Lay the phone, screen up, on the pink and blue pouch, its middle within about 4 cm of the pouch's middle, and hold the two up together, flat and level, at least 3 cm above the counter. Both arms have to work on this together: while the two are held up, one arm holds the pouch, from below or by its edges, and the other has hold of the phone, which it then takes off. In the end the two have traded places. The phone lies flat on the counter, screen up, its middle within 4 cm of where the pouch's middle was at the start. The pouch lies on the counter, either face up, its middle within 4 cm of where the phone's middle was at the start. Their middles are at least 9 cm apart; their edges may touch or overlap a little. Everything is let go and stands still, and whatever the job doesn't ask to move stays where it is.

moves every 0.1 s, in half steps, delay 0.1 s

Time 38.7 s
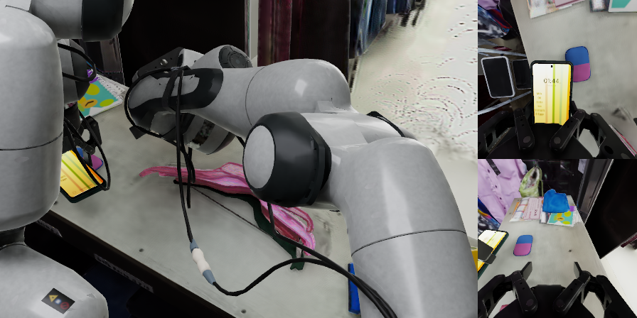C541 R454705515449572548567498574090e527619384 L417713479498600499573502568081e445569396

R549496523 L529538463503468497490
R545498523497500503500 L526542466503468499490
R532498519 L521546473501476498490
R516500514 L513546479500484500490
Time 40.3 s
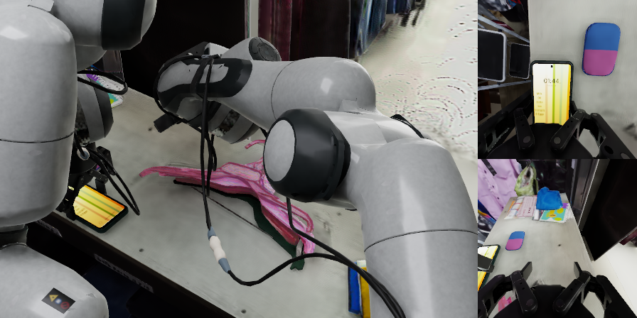C541 R462705519448572546567501575090e531620385 L423726473499600500558501582081e449573401

R496496501 L494508498
R496498499 L494508498
L494506498
L496504499
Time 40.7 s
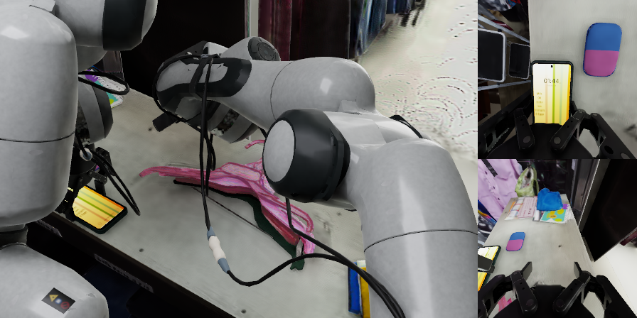C541 R461704519447572546566501575090e531621385 L423727473500600500558500581081e450574402

hold
hold
hold
hold
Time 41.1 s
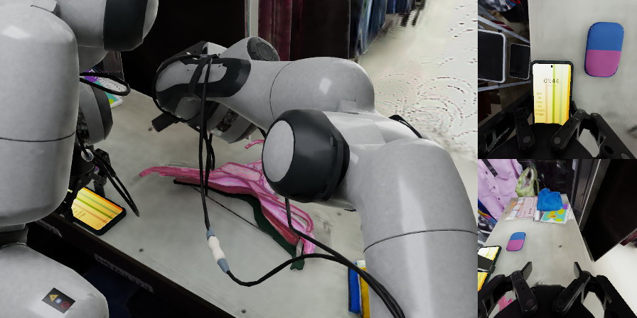C541 R461704519447572546566501575090e531621385 L422727473499600500558500581081e450574402

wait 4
L502498501500500500514
L500498500500500500509
L500498500500500500509
L500500500500500500505
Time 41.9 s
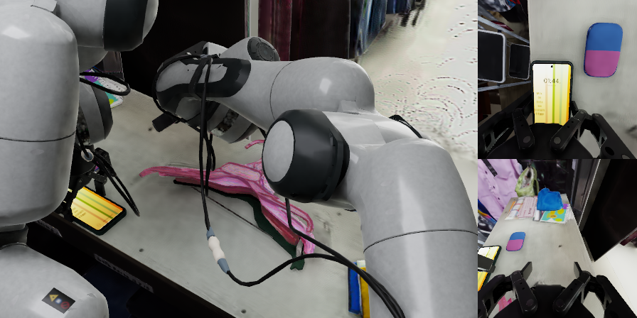C541 R461705519448572546566501575090e531621385 L423727474499600500559500581090e450574402

hold
L499500496
L499502496
L499502496
L499502496
L499502496
L501502496
L501486496
L501468496
L501434496
L504398495
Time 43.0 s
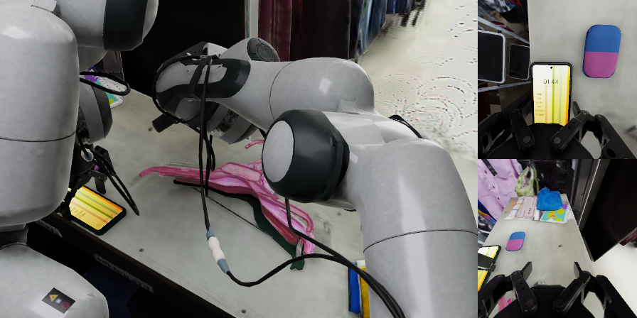C541 R461705519448572546567500575090e531621385 L421726474498600500559501581090e449572400

L511382493
L518378489500496494500
L521404482500496494500
L518430477499496496500
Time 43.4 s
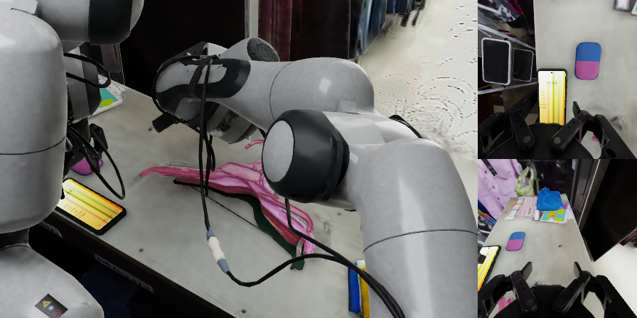C541 R461705519448572546567500575090e531621385 L421711476498600501559501580090e446567393

L516458476
L514476477
L513486481
L509488484
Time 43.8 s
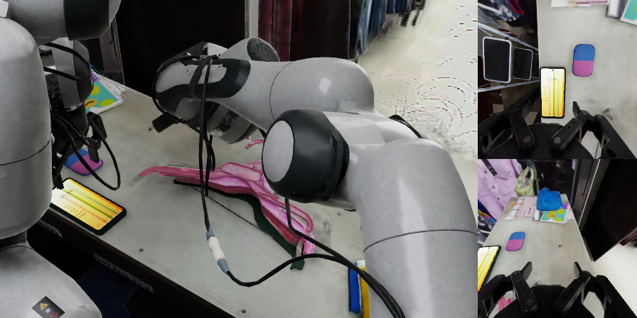C541 R461705519448572546567500575090e531621385 L422707475499600501559500581090e443564388

L509488486
L506488487
L508488488
L508488490
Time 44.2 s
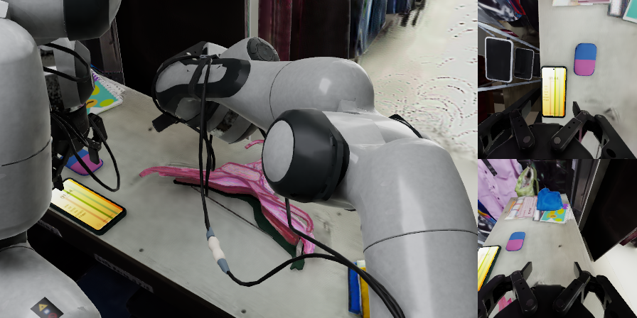C541 R461705519448572546567500575090e531620385 L422707474498600500559501581090e443564387

L506490494
L503494497
hold
hold
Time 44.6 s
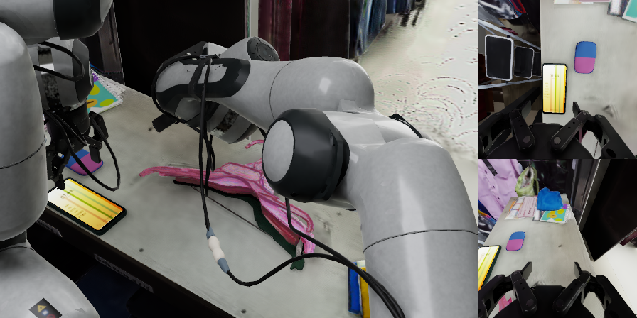C541 R461705519448572546567500575090e531620385 L423705473500600500558500581090e442563385

L497504503
L497504503
L497504503
L497504503
L497504503
L497504503
L497504503
L497504503
L497504503
L497504503
L497504503
L497504503
L497504503
L492492525
L487482546500502500500
L480486573
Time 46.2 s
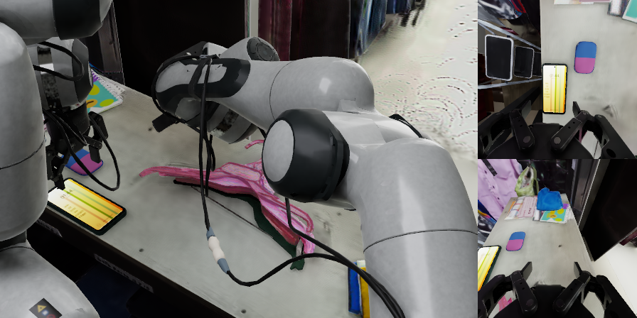C541 R461705519448572546567501575090e531620385 L422705475499600501558500581090e442564386

L476496591
L474510597498506499500
L474530599498506499500
L476544597496506499500
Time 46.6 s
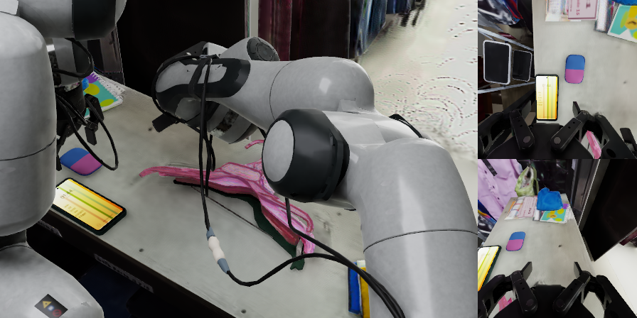C541 R461705519448572546567501575090e531620385 L418703487499600501559500581090e445568394

L479548596496506499500
L480558592
L484560585
L488558576501504496500
